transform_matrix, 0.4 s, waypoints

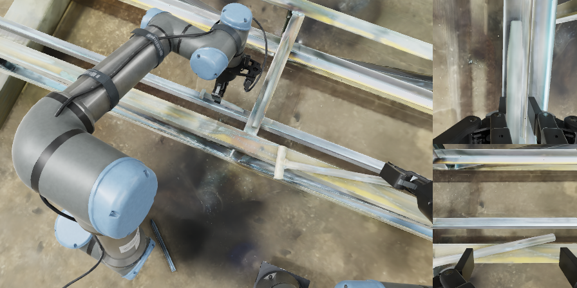R 377 -365 627, 50 0 -87, 0 -100 0, 88. L 513 98 322, -29 2 -96, -96 -2 29, 25. Camera 159 -32 1215, 22 9 -97, 37 -93 0
right matrix: 0.866 0.005 0.500 0.377 0.004 -1.000 0.003 -0.365 0.500 -0.001 -0.866 0.627; gripper: 0.088
left matrix: 0.016 -0.957 -0.289 0.513 -1.000 -0.022 0.018 0.098 -0.023 0.289 -0.957 0.322; gripper: 0.025

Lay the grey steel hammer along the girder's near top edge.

left matrix: 0.018 -0.958 -0.287 0.540 -1.000 -0.024 0.018 0.109 -0.024 0.287 -0.958 0.412
